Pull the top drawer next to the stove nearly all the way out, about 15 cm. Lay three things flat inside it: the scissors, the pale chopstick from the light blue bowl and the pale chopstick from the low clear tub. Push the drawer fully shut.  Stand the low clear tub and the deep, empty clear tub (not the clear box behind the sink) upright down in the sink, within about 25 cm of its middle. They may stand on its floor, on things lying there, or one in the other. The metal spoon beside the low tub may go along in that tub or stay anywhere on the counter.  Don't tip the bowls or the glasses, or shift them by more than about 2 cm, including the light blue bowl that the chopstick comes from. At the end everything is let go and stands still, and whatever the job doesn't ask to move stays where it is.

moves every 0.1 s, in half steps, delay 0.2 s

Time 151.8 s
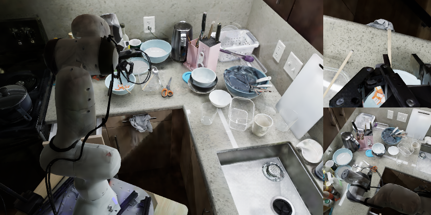C547 R452716501517594470408503460038e440609408

R508484503488492504500
R506484499488492504500
R504486498489494502500
R503486495489494502500
R502486494489494502500
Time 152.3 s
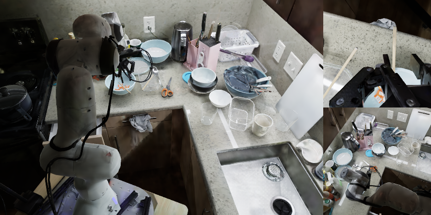C547 R453716502517594469409503458038e440611410

R500486496492496502500
R499490497493498503500
R498496496
R495500497
R494502498
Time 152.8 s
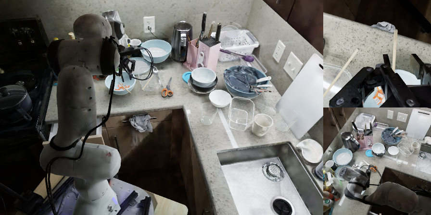C547 R454714502517592466410501456038e440612411

R494502498
R494500498
hold
hold
hold
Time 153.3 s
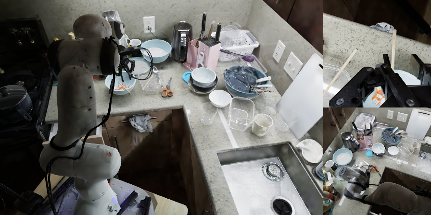C547 R454714502517592465410500456038e440612412

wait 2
R504524491
R505550482
R508572477
R509584475
R509578475
R508568477
